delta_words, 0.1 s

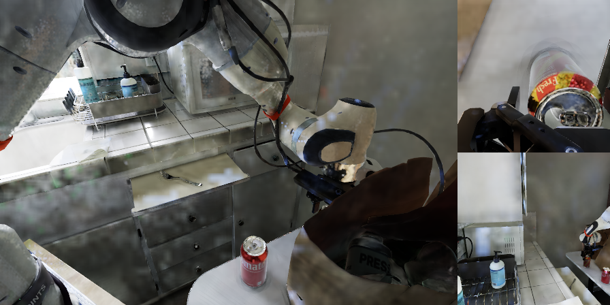R 265 493 454, 0 100 0, -55 0 84, 88. Camera 576, -2 50 87, 100 3 0

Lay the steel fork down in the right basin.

R left 3 up 12 near 2 tipleft 1
